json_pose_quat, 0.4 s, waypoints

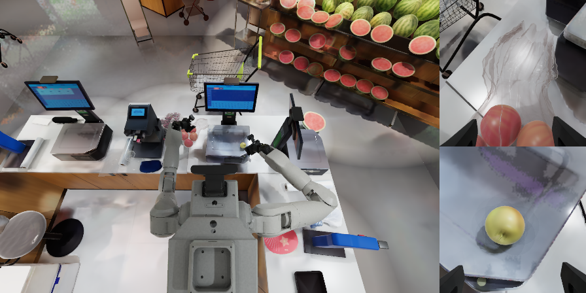R 569 -237 231, 55 37 -75, 56 -83 1, 77. L 795 213 201, 56 -48 -67, -77 -61 -20, 59. Camera -111 -24 1471, 48 1 -88, 0 -100 -1
{"right": {"position": [0.569, -0.237, 0.231], "rotation": [0.101, -0.893, -0.276, -0.339], "gripper": 0.077}, "left": {"position": [0.795, 0.213, 0.201], "rotation": [0.087, 0.805, -0.433, 0.397], "gripper": 0.059}}

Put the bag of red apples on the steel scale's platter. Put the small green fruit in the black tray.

{"right": {"position": [0.600, -0.210, 0.187], "rotation": [0.107, -0.893, -0.278, -0.338], "gripper": 0.078}, "left": {"position": [0.833, 0.174, 0.128], "rotation": [0.100, 0.804, -0.434, 0.393], "gripper": 0.060}}
